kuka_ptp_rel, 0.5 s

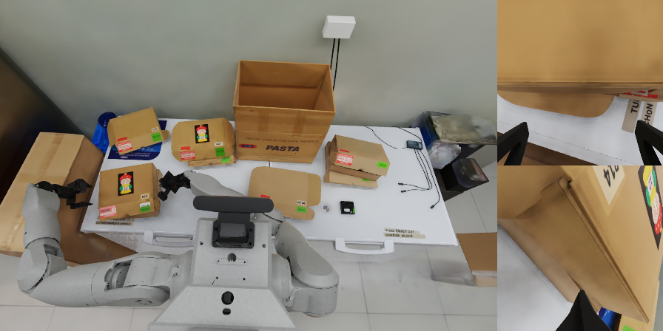R joints -37 6 69 64 45 11 36, 470 424 126, 7 80 -60, 36 54 76, 0. L joints -13 69 6 -56 12 -30 78, 384 756 148, 23 -47 -86, -96 -25 -12, 89. Camera -37 -31 1364, 46 1 -89, 5 -100 2

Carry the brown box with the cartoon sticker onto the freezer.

R: PTP_REL {A1 -1.20, A2 2.65, A3 3.05, A4 -3.50, A5 -1.45, A6 -0.62, A7 -2.64}
L: PTP_REL {A1 0.21, A2 -2.02, A3 -1.08, A4 -2.42, A5 -2.15, A6 1.73, A7 -2.60}
